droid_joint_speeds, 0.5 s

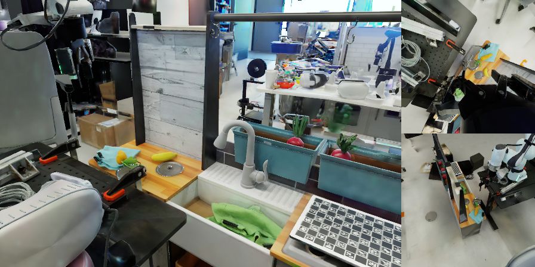R joints -10 -13 31 -155 11 149 64, 402 139 332, 9 2 -100, 79 60 8, 75. Camera 18 -554 497, 73 56 -40, 61 -80 0

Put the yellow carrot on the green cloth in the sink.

[-0.10, 0.43, 0.04, 0.17, -0.55, 0.15, 0.86, 0.12]
